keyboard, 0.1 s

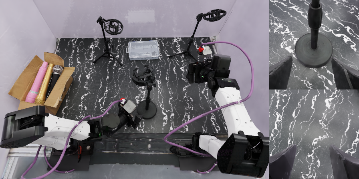R 284 663 459, -20 59 78, 97 1 24, 59. L -1 731 294, 70 22 67, 69 -1 -72, 70. Camera 834, -1 87 49, 100 2 0

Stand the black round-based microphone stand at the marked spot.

L> d1 s2
